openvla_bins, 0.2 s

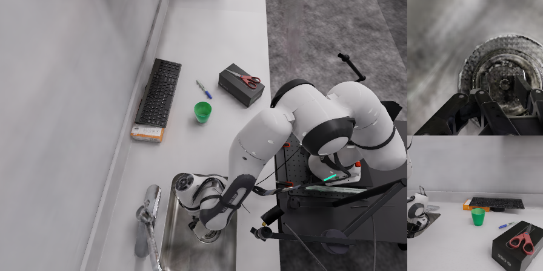R 21 396 959, 25 71 66, -82 52 -24, 34. Camera 1030, 0 -45 -89

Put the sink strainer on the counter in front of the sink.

128 128 128 128 128 128 106
